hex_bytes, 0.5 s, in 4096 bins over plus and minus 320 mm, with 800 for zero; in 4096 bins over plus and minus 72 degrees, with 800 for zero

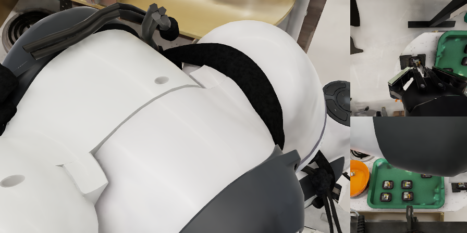R 202 922 340, -1 100 2, -94 -2 33, 17. Camera 954, 0 88 48, 100 0 0

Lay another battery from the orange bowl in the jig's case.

7FF8028097FB7FF7FFEA6
